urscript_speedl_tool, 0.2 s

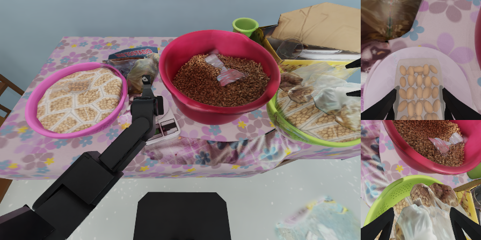R 417 247 262, -56 74 38, 16 -35 92, 70. L -112 484 362, -5 74 67, 100 1 7, 49. Base. Camera 529, 1 86 51, 100 -1 0

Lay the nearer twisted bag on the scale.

speedl(in_tool([0.000, 0.000, 0.000, 0.00, 0.00, 0.00]), a=5) # right
rq_move(75) # right
speedl(in_tool([-0.006, 0.001, 0.011, 0.02, -0.04, -0.03]), a=5) # left
rq_move(143) # left
set_base([0.000, 0.000, 0.00])
